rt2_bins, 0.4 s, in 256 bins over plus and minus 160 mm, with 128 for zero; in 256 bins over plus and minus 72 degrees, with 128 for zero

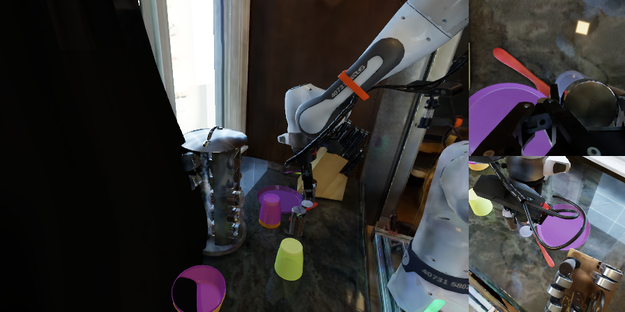R 308 -170 120, -23 -2 -97, -20 98 3, 43. Camera 255 538 532, 39 -83 -40, -90 -43 1

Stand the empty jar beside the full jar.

0 109 151 103 128 128 128 244
